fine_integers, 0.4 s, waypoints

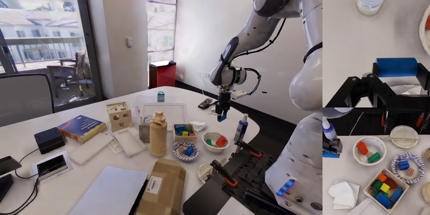R 414 -333 128, -15 10 -98, 4 99 9, 60. Camera 38 530 647, 65 -59 -48, -66 -75 2
41361,-33274,12773,-550,-29807,-1445,5957

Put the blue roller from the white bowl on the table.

42792,-39530,7506,-4795,-28829,-2567,1906
